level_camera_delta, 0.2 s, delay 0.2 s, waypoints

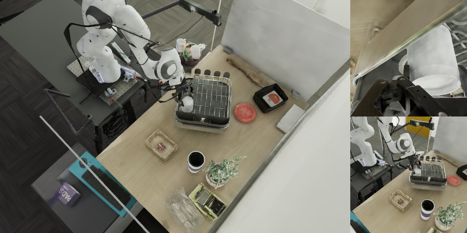R 78 1356 770, 32 84 -45, 79 2 61, 66. Camera 1687, 0 90 45, 100 -1 0

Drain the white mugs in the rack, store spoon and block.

R506508497500499500460
